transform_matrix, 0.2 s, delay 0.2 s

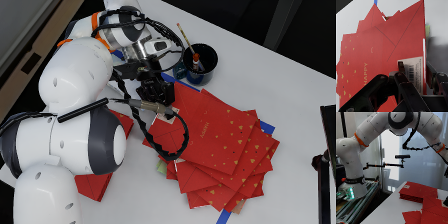R 542 -114 110, -66 -43 -61, 22 67 -71, 34. Camera 50 -183 1251, 40 5 -91, 12 -99 0
matrix: -0.717 0.216 -0.662 0.542 0.602 0.672 -0.432 -0.114 0.351 -0.709 -0.612 0.110; gripper: 0.034

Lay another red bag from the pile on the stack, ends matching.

matrix: -0.720 0.212 -0.661 0.544 0.596 0.676 -0.433 -0.124 0.355 -0.706 -0.613 0.190; gripper: 0.000
